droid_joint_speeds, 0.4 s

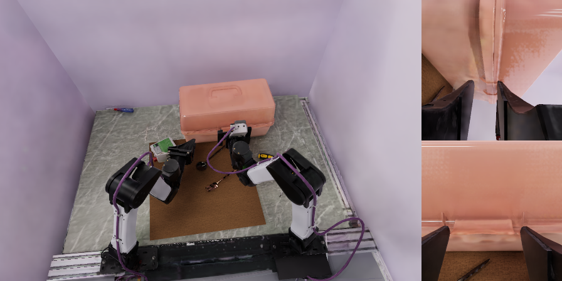R joints 34 111 44 66 31 0, 452 -110 144, 100 4 -1, 4 -100 0, 80. L joints -33 121 37 80 -20 -91, 420 60 112, 97 -23 -5, 5 -1 100, 26. Camera -117 5 946, 55 -3 -84, -8 -100 -2

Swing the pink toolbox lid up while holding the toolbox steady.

[0.01, 0.00, 0.01, 0.00, 0.01, 0.00, 0.07, 0.00, 0.00, 0.00, 0.00, 0.00, 0.00, 0.69]
